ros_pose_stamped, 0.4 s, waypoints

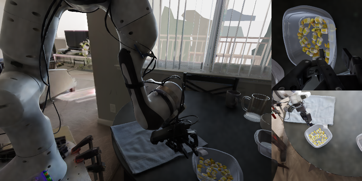R 504 -245 76, 35 -52 -78, -43 65 -62, 38. Camera 55 -508 557, 51 76 -40, 83 -55 0
pose: {position: {x: 0.5045, y: -0.2447, z: 0.0758}, orientation: {x: -0.274, y: 0.904, z: -0.315, w: 0.097}}
gripper: {position: 0.0381}

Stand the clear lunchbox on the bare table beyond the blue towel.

pose: {position: {x: 0.5183, y: -0.2619, z: 0.0466}, orientation: {x: -0.272, y: 0.904, z: -0.315, w: 0.096}}
gripper: {position: 0.0378}
